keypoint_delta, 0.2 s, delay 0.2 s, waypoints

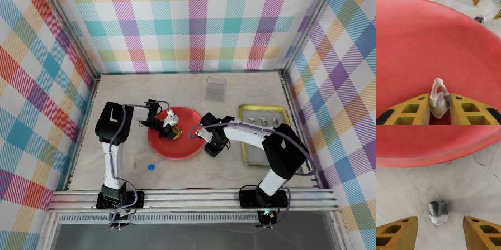R 106 901 391, -7 100 7, 63 -1 78, 42. L -71 925 489, 85 50 -17, -2 -30 -95, 17. Camera 946, -2 86 50, 100 2 0

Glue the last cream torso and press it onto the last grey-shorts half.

R502501499494500498501500504 L501503501507492517507480484
